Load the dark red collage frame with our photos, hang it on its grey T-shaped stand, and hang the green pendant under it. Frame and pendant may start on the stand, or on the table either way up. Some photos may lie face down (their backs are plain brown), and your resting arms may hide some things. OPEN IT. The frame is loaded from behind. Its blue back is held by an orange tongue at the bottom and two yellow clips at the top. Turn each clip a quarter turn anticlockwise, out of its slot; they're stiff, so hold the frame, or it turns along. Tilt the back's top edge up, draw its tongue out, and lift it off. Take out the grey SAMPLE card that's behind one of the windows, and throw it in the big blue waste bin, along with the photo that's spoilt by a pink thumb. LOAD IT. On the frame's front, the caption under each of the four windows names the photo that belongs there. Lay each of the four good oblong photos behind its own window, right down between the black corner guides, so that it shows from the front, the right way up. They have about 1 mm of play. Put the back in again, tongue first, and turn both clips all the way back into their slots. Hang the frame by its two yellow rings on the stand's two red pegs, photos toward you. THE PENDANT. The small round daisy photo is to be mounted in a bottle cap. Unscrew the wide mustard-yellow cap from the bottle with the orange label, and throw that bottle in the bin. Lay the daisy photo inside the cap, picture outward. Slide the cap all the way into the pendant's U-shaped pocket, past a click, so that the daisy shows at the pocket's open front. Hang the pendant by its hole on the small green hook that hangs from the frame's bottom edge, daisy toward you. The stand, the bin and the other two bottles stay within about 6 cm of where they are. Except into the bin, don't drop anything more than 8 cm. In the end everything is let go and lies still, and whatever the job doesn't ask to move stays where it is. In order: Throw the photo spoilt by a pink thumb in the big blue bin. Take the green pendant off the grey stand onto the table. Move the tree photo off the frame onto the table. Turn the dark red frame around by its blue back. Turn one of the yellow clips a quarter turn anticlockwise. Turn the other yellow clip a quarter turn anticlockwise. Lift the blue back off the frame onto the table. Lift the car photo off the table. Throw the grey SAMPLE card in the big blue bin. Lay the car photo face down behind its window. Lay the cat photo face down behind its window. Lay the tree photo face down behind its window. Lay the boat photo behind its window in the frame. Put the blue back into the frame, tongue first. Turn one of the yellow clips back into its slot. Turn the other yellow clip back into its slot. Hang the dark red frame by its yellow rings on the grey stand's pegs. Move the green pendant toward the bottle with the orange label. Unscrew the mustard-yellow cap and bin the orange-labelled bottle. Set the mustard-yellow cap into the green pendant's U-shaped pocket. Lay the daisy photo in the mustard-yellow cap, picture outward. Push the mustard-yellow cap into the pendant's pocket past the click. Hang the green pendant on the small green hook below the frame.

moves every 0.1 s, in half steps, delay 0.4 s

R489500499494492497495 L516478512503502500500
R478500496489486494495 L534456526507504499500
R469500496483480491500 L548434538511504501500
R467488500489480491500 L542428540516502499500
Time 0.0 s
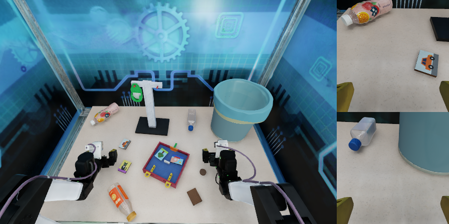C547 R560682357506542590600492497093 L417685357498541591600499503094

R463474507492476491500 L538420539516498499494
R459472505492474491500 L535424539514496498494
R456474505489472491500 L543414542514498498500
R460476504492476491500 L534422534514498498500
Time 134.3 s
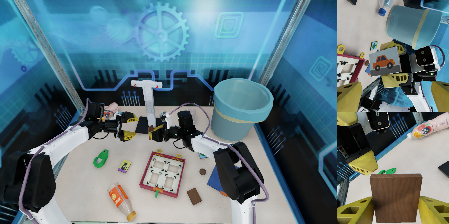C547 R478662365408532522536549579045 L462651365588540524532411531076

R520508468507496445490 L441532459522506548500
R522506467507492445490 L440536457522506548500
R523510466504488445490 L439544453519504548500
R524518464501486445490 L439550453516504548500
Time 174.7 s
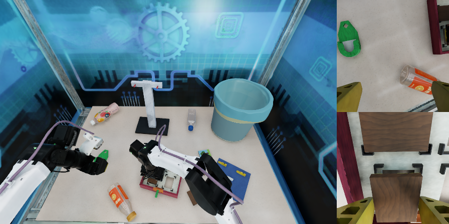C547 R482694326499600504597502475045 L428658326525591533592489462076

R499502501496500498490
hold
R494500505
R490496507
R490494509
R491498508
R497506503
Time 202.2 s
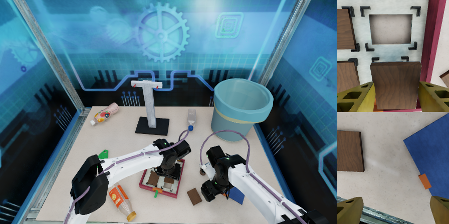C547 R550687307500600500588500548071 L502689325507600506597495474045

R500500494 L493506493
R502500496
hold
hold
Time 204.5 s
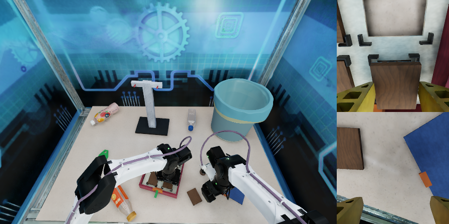C547 R551688306501600499588500548071 L500696322500600502596500473045

L499506501
hold
hold
hold
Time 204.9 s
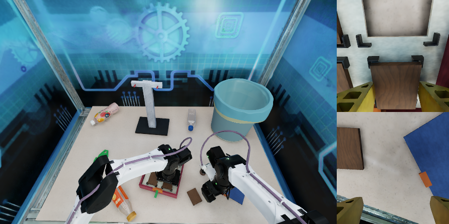C547 R551688306501600499588500548071 L500698321499600502596502473045

L500500503501500499514
L500500503500500500507
L500500503500500500506
hold
hold
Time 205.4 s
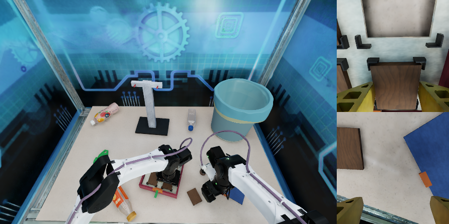C547 R551688306501600499588500548071 L500699321498600501596502473046

hold
hold
hold
hold
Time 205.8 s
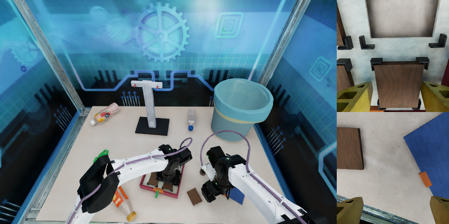C547 R551688306501600499588500548071 L500698322498600502596502473052

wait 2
L503492500502500496500
L504484502
L506476503505500493500
L507468505505500490500
L506448503508502490500
L503426503509502489500
L489414499524506481500
L473402497537508475500
R469506501 L466406495544510474500
R439510501 L480420502545512473500
R419514503 L495440510545514473500
R409518510500506500500 L494450508542512475500
R404514522504512502500 L492448510544512474500
R401510530508512503500 L495440510545512473500
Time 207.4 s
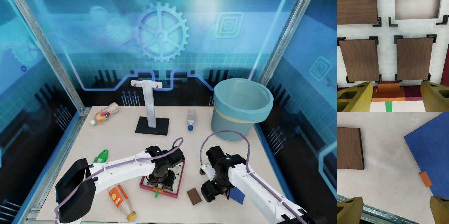C547 R548688305501600499587500550070 L492687319505599515596499472052

R426506529510512505500 L491432511551514470500
R456502523508512506500 L487426509555516469500
R478500520507512505500 L481424509558516466500
R481500517507508505500 L481420509561516463500
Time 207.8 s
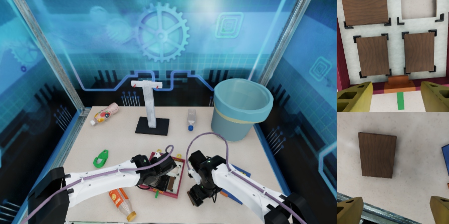C547 R535691304504600495585499552070 L488685317512595528595498467052

R481500517507506505500 L482418510561514463500
R481500517506504503500 L485416511563514462500
R485498516504504504500 L485412511563514462500
R488500511 L483412508564514464500
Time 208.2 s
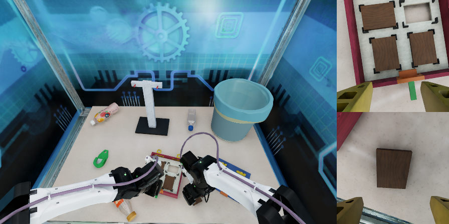C547 R532691304503600496587499550070 L482680315521588543592497461052

R491500505 L481410506564514464500
R496500501 L480408505564514464500
L491420508550510469500
L493422507547508468500
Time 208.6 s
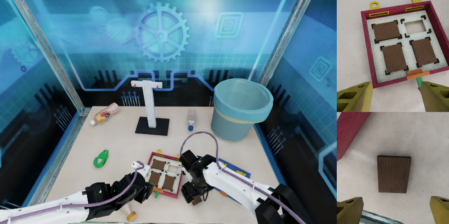C547 R531691306502600499588499547070 L475675314534572560589496454052

L494424505544508471500
L484432501544508471500
L491434502537506475500
L494436503532504476500
